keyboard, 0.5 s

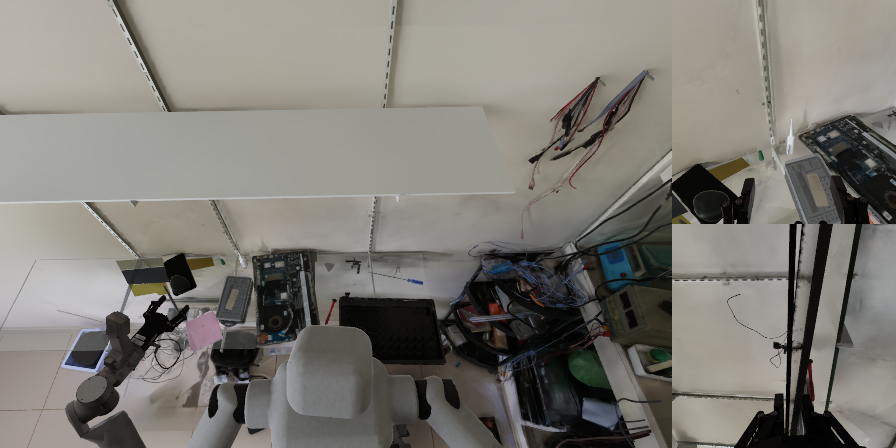R 116 1137 232, -21 -7 98, -2 100 6, 16. L -459 930 344, 36 24 90, 93 -1 -37, 70. Camera 1182, 0 83 55, 100 0 0

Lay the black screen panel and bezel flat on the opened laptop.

R> a4 f2 w6 i1 q5 x16
